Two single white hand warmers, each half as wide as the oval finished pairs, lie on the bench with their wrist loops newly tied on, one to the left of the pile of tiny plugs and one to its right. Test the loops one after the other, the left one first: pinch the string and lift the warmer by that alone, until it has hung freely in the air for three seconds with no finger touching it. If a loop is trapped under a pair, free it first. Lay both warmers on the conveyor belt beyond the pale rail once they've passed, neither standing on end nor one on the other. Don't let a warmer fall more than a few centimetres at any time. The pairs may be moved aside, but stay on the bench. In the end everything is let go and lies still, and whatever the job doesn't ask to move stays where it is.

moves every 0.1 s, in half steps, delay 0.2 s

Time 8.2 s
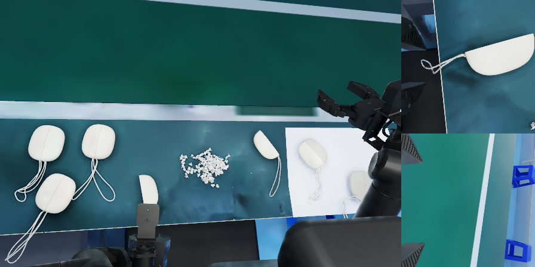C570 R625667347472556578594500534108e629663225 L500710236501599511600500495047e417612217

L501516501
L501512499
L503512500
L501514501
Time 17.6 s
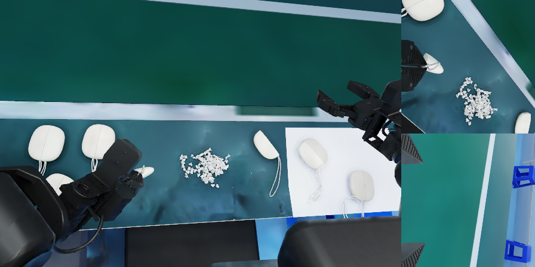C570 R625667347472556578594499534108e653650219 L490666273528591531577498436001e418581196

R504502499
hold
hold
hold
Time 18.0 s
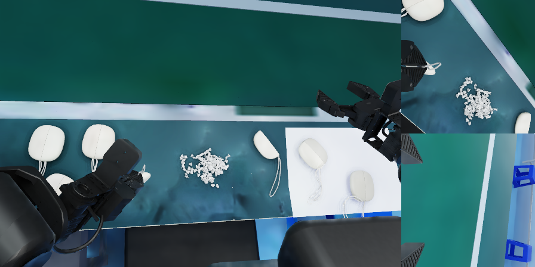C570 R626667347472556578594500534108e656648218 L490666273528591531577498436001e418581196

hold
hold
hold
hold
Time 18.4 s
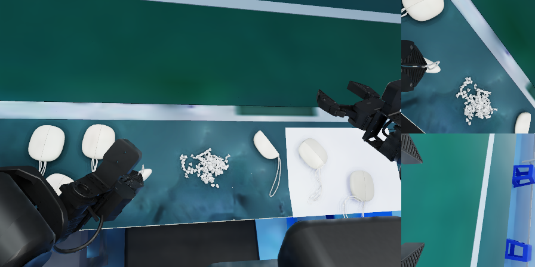C570 R625667347472556578594500534108e657648218 L490666273528591531577498436001e418581196

hold
hold
hold
hold
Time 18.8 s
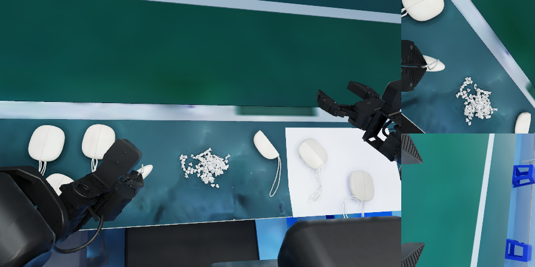C570 R625667347472556578594500534108e657648218 L490666273528591531577498436001e418581196

hold
hold
hold
hold
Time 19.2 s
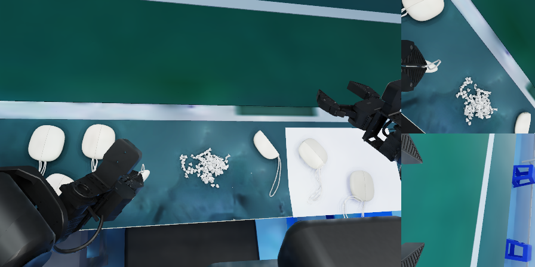C570 R625667347472556578594500534108e657648218 L490666273528591531577498436001e418581196

hold
hold
hold
hold
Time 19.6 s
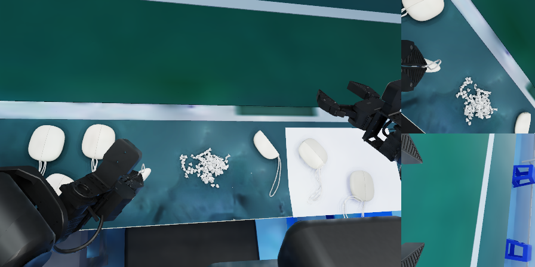C570 R625667347472556578594500534108e657648218 L490666273528591531577498436001e418581196

hold
hold
hold
hold
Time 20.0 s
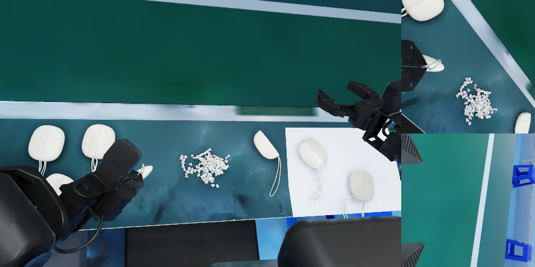C570 R625667347472556578594500534108e657648218 L490666273528591531577498436001e418581196

hold
hold
hold
hold
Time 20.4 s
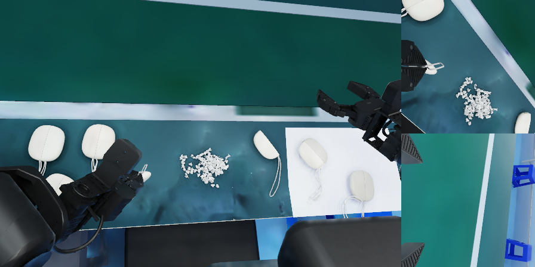C570 R625667347472556578594500534108e657648218 L490666273528591531577498436001e418581196

hold
hold
hold
hold
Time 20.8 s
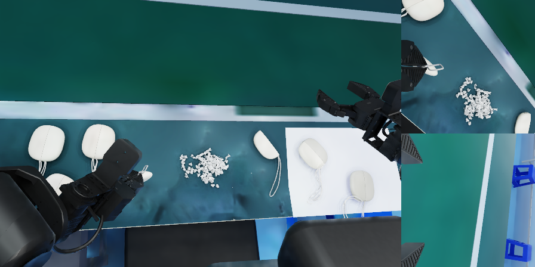C570 R625667347472556578594500534108e657648218 L490666273528591531577498436001e418581196

hold
hold
hold
hold
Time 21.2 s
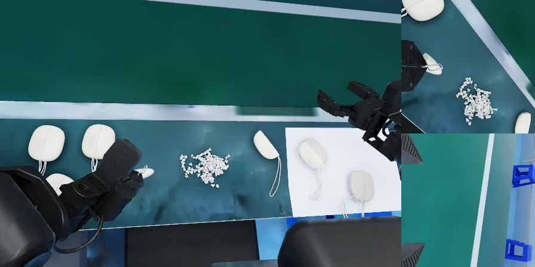C570 R625667347472556578594500534108e657648218 L490666273528591531577498436001e418581196

hold
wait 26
L498500510
L498500518
L498500538501502499499
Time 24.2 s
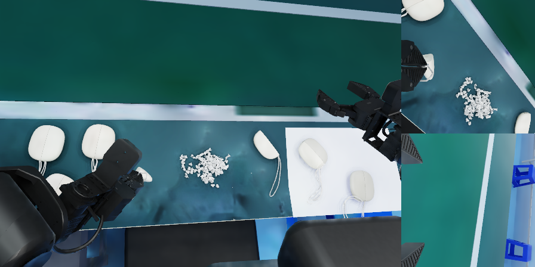C570 R625667347472556578594500534108e657648218 L490666273528591531577498436001e418582197

L496502554
L493502568
L493502573501502499499
L495502564
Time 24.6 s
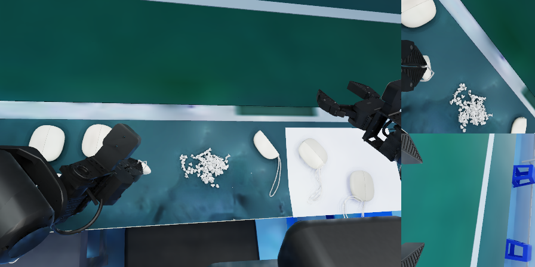C570 R625667347472556578594500534108e657648218 L489667283529591531576498435001e416586206

L493502562
L494502569500502500499
L494500572
L494500572503502497499
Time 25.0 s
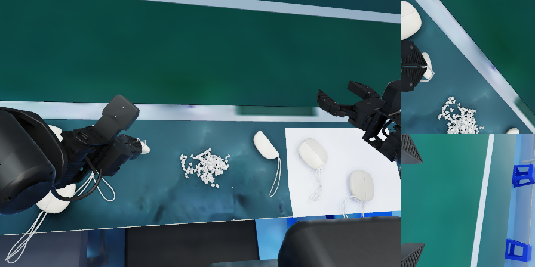C570 R625667347472556578594500534108e657648218 L488668296529590531575498433001e415593218

L494500575
L494500569
L494498572501502499499
L494498575
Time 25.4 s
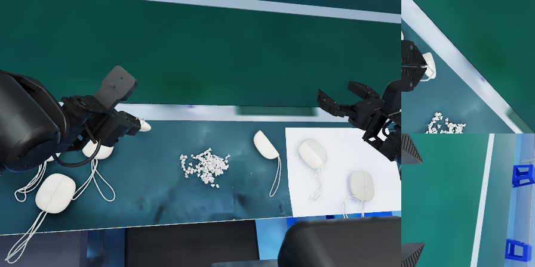C570 R625667347472556578594500534108e657648218 L486668310531590531574498433001e417600230

L496500571501502499499
L494502569
L494502569501502499499
L496502568
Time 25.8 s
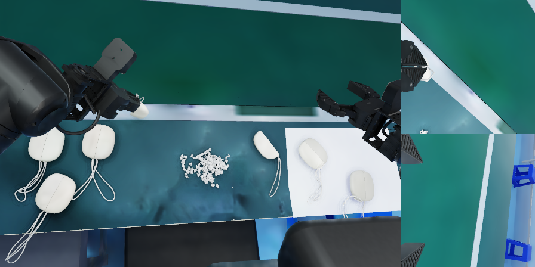C570 R625667347472556578594500534108e657648218 L485668325531589532572499431001e421604240

L496502568
L496502571501502499499
L496502568
L494502569
